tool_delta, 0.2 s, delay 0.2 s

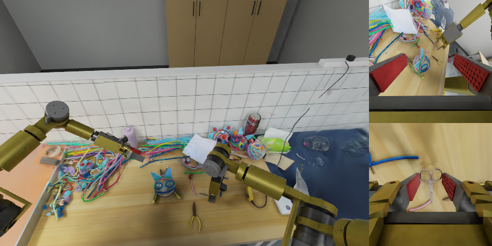R 141 838 394, 2 100 1, -30 1 -95, 44. L -181 628 469, 81 59 -3, 36 -54 -76, 83. Base. Camera 883, 0 67 74, 100 -1 0

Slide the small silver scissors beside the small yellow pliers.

R506529508499500540495 L500500500500500500500 B500500500
